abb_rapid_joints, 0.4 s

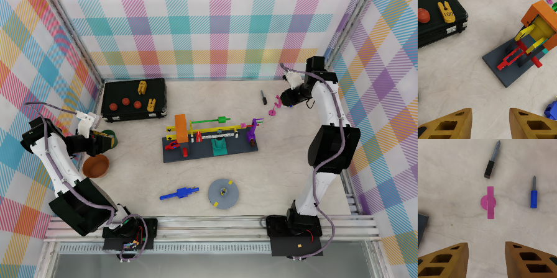R joints -7 112 105 -57 -15 -31, 477 -321 177, 44 20 -87, 45 -89 2, 29. L joints 40 77 73 -81 50 63, 258 355 239, 54 -54 -64, -51 -82 26, 29. Camera -163 1 960, 50 1 -87, -1 -100 -1
T_ROB_R: MoveAbsJ [-7.0,112.5,105.3,-57.3,-14.8,-30.9], vmax, fine, tool0;
T_ROB_R: g_MoveTo 29.3;
T_ROB_L: MoveAbsJ [40.5,76.9,73.4,-80.7,50.5,62.8], vmax, fine, tool0;
T_ROB_L: g_MoveTo 29.3;

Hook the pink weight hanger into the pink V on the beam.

T_ROB_R: MoveAbsJ [-7.3,114.9,105.6,-54.8,-16.1,-30.5], vmax, fine, tool0;
T_ROB_R: g_MoveTo 30.0;
T_ROB_L: g_MoveTo 30.0;
